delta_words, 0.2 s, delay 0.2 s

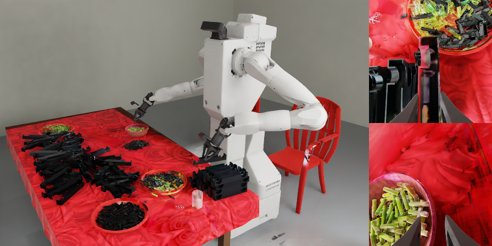R -380 841 2393, -57 68 -45, -28 35 89, 27. L 110 773 1585, -56 79 -25, -38 3 93, 22. Camera 926, 0 34 94, 100 0 0

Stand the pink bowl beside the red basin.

R left 8 down 21 near 11 tipleft 1 close 1 L right 5 down 13 near 9 tipaway 1 tipright 1 close 22
